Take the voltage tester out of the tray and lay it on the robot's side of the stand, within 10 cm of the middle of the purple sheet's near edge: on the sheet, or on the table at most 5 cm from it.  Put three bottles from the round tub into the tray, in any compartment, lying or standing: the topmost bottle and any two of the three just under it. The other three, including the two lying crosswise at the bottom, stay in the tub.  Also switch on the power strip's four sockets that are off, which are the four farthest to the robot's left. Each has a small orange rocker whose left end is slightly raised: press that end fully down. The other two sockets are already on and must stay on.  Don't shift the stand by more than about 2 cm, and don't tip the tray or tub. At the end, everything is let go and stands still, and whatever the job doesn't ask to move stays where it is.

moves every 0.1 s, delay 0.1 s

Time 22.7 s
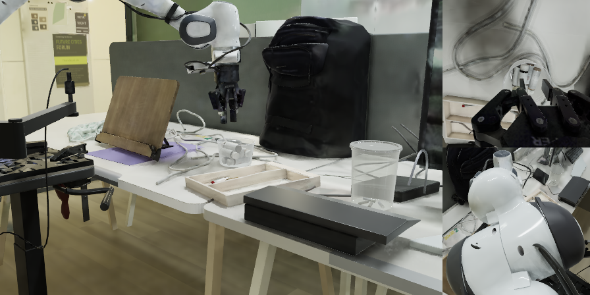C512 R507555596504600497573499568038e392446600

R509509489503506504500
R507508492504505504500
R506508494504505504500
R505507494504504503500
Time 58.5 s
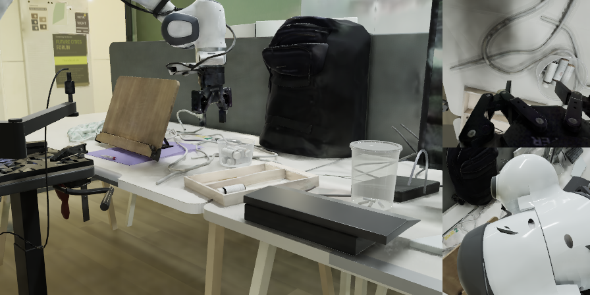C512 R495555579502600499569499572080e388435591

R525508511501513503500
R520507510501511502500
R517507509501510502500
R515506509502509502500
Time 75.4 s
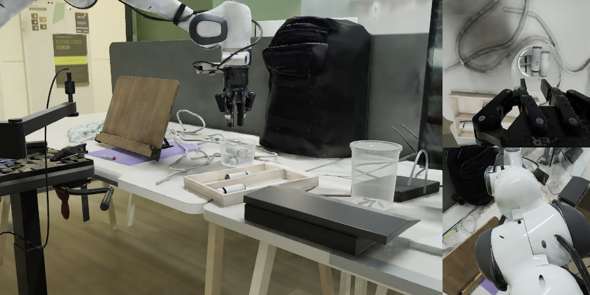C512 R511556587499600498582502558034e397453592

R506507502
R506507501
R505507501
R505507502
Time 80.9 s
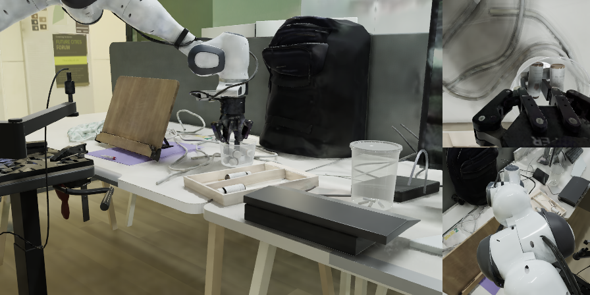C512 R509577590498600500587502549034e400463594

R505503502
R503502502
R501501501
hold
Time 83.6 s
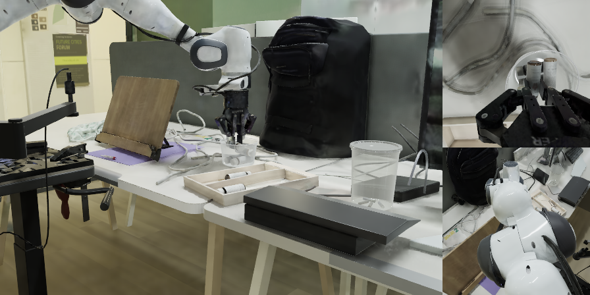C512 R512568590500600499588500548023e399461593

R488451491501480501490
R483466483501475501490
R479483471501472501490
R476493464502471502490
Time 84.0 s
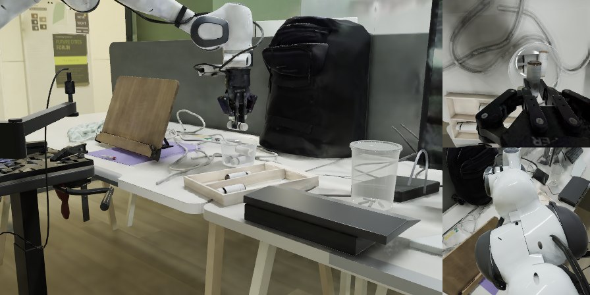C512 R512556585501600498577501564023e397454591

R476499462502471501490
R477500462503470500490
R479499464503470499490
R480499465503469498490
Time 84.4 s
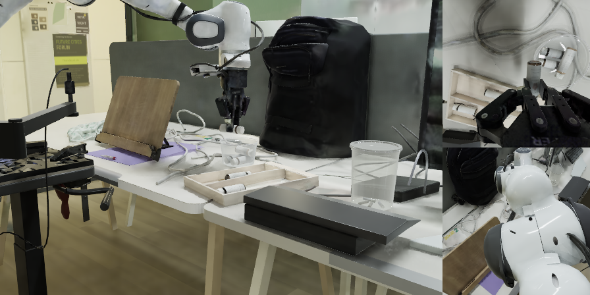C512 R507557571498600498558503581023e396450585

R480498466503469498490
R480498466503469498490
R480498466503470498490
R481498466503470498490
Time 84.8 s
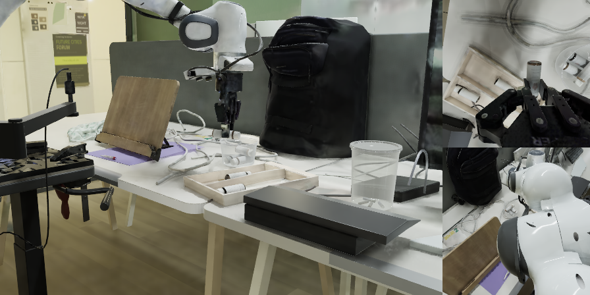C512 R503559557497600498534503594023e396448579

R482498467502469497490
R482498467502469497490
R483500469502469497490
R483502470502469497490
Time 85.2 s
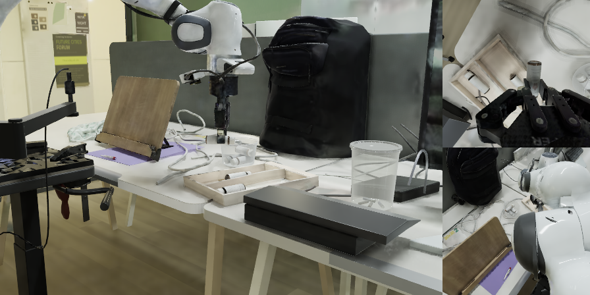C512 R499560544497600498507502600023e394446572

R485506474502469497490
R486510477502469497490
R488516482502469497490
R491522485502469497490
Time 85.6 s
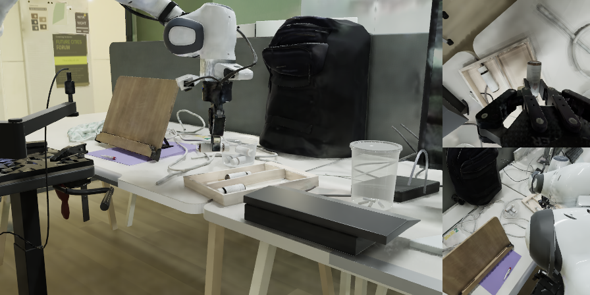C512 R495563533497600499480500598023e394446566

R494528490502470497490
R497532493502472496490
R500525499501479496490
R502523502501484496490
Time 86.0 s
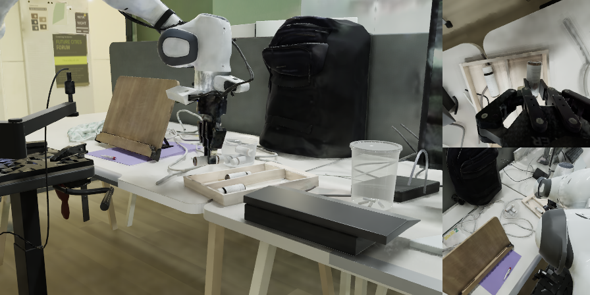C512 R492572528497600500458499591023e394449562

R503519505501487496490
R505516506501489496490
R506515505501491496490
R506513505500493496490
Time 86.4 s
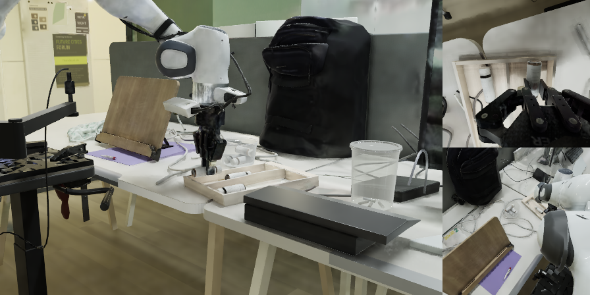C512 R491577528496600500451498587023e395451561

R507511505500495496490
R508512504500495496490
R508515504501495496490
R507518504501495496490
R507518504501495496490
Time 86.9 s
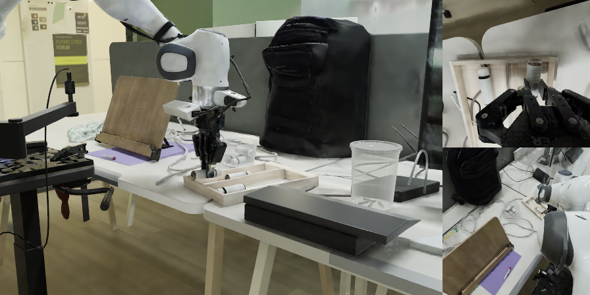C512 R491578528496600500450498587023e395453560

R507517504501496496490
R507516504500496496490
R507515504500496496490
R506514504500496496490
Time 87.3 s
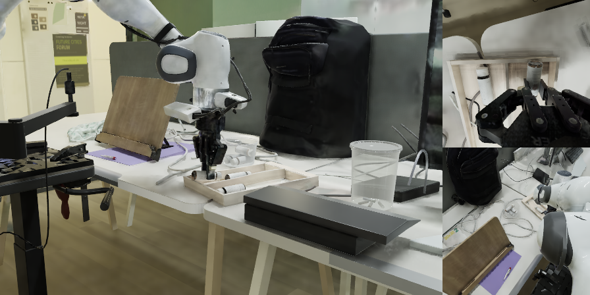C512 R491579528496600500450498587023e395453560

R506513504500496496490
R506513504500496495490
R505511503500496496490
R504509503501496496490
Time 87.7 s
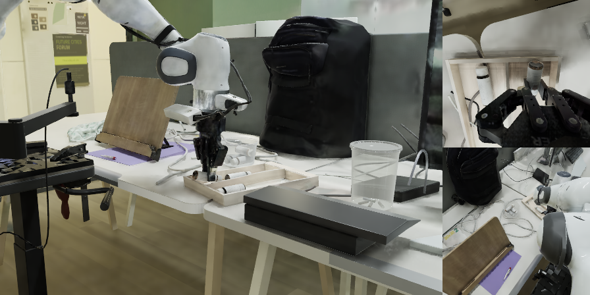C512 R492581529497600500449499586023e396454560

R503507503501497497490
R502507503501498497490
R501507503
R501507503
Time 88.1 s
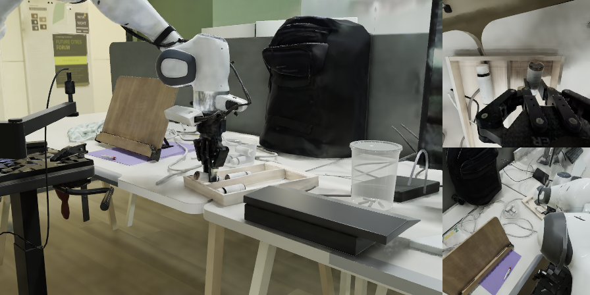C512 R493581528498600500448499585023e396454560

R501507503
R501507503
R499507503
R499507503
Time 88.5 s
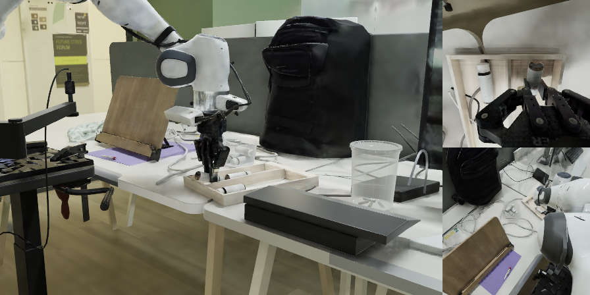C512 R493581528499600500447500585023e396455560

R499506503
R499506503
R499501503
R499496502
R500495503502499498490
R501494504503499496490
R502494505505500493490
R501494506507500490490
R499495507509500488490
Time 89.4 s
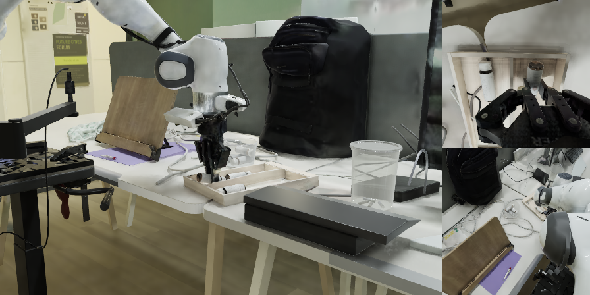C512 R495582528505600502447501585023e395454557

R497495508510500487490
R494494508511500487490
R492494509511500487490
R491494509510500488490
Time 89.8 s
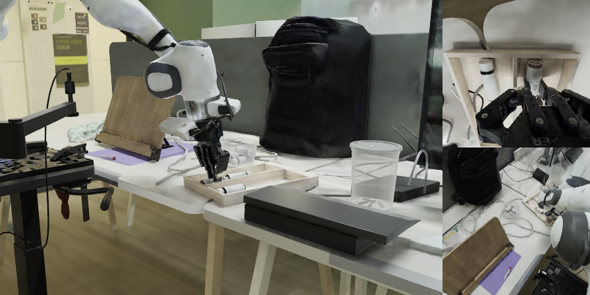C512 R497583528518598511447500585023e392454551

R491496509508500489490
R490496509505499493490
R490496509503499497490
R490496509
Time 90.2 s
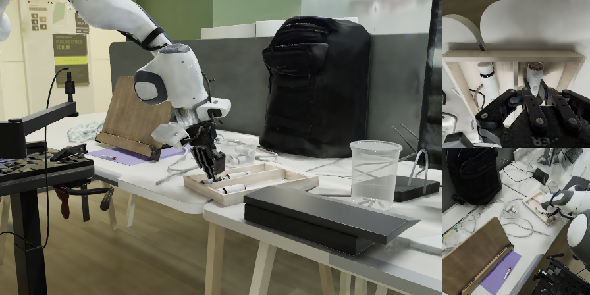C512 R497583528528595517448500585023e390453546

R490496509
R490496509
R490496509
R490497509
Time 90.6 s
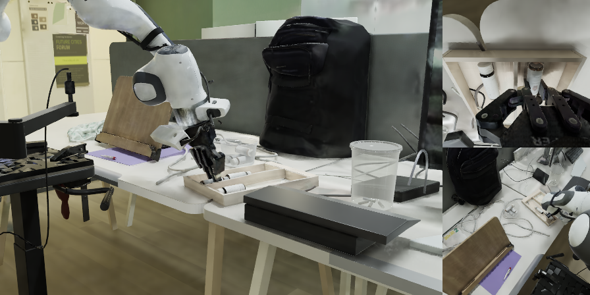C512 R497583528528594517447501585023e389452546

R490497509
R493497506
R496497503
R499497500
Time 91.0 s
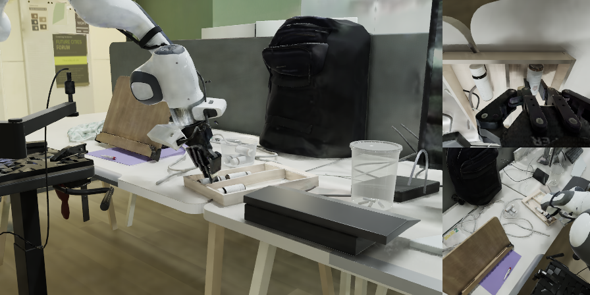C512 R494583530527595518447499585023e389451546

R502497499
R503497498
R504497497
R504497497
R504497497
R503498497
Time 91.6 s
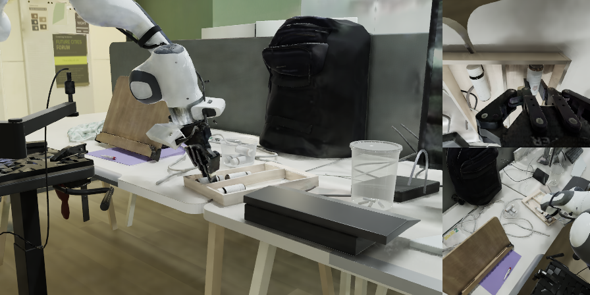C512 R494583531527595518447499585023e389450546

R503499497
R502500498
R502500498
R502501499
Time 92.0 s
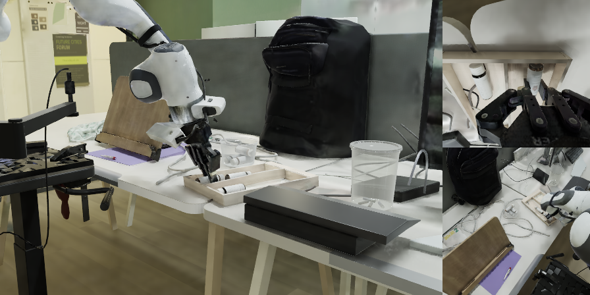C512 R494582530527595518447500585023e388450546

hold
hold
hold
hold
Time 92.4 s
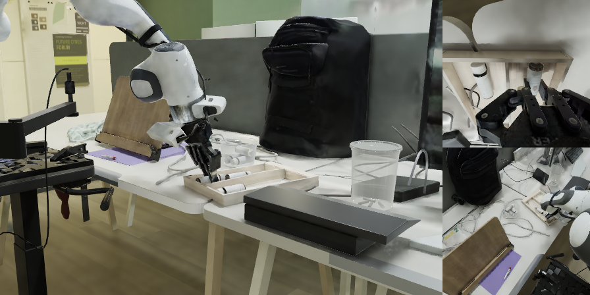C512 R494582530527595518447500585023e389450546

hold
R501502500
R501502500
R501502500
R501500500500500499519
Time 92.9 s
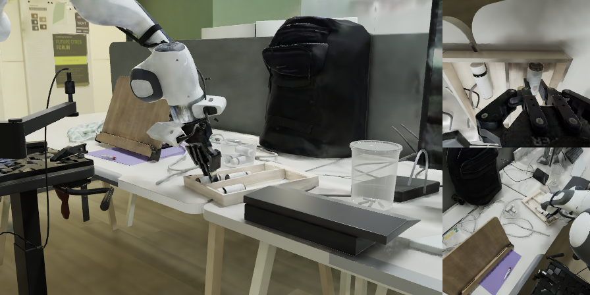C512 R494582530527595518447499585023e389450546

R501499500500500499519
R501496500500500499519
R501494500500500499512
R501486501
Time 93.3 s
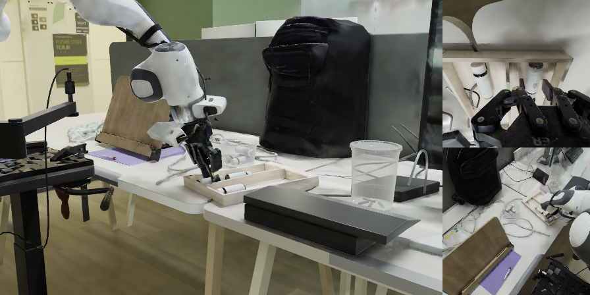C512 R494582530527595518447500585042e389449546

R500478501
R498465501498500503500
R496454502497500506500
R495443502494501510500
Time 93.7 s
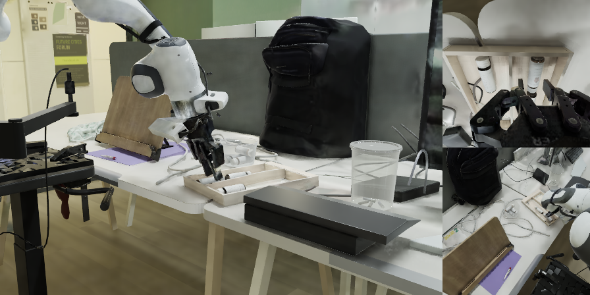C512 R496576529526595518446499584042e388446549

R493437501491501512500
R492441500491501512500
R491448499491502511500
R490468497493502508500
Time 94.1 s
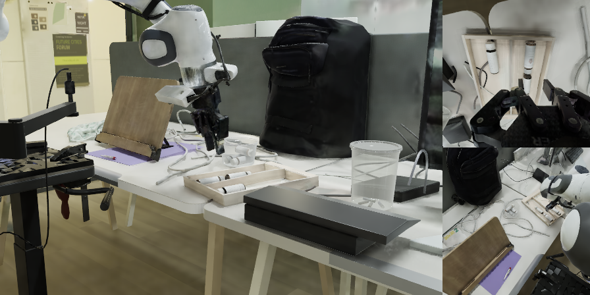C512 R497559531517598512445499584042e387439555

R490485494495502506500
R490497493497502504500
R491502493498502503500
R492501493498502502500
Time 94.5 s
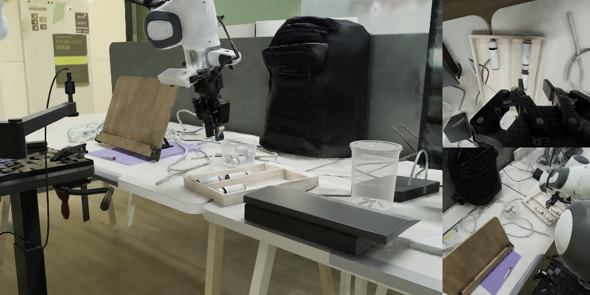C512 R496554531513599510446499584042e386436558

R494501495498502502500
R495501497
R496500498
R497500499
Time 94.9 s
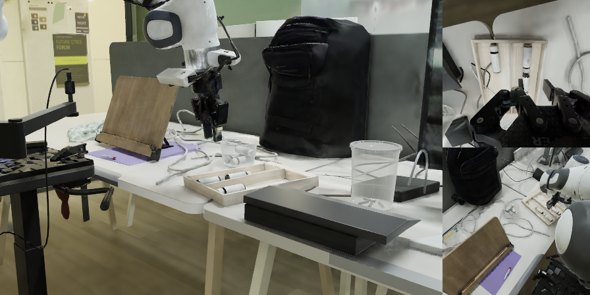C512 R495555530512599508447500585042e386436558

R497500500
R497500500
R498500501
R498499501
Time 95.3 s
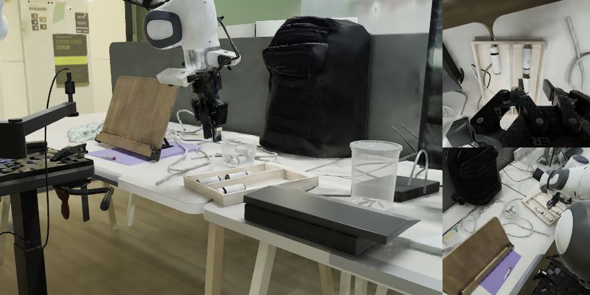C512 R494555529511599508447499585042e386436558

R499499501
R499498501
R499498501
R499498502
R500498502
R500499501
hold
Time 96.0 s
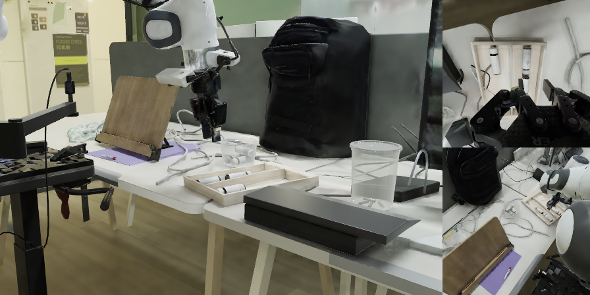C512 R494555530511599508447499585042e385436558

hold
hold
hold
hold
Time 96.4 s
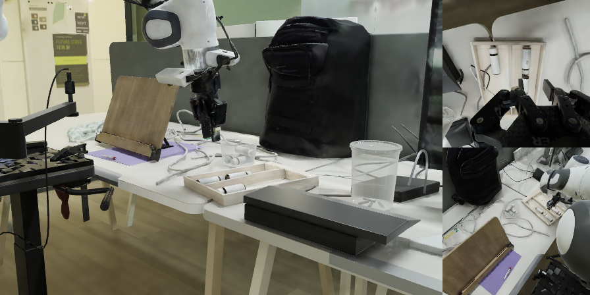C512 R494555530511599508447499585042e385436557

hold
hold
hold
hold
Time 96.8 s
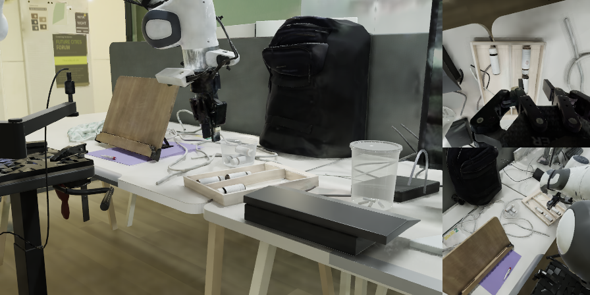C512 R494555530511599508447499585042e385436557

hold
hold
hold
hold
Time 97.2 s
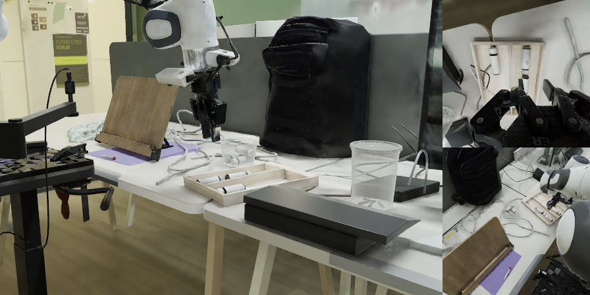C512 R494555530511599508447499585042e385436557

done
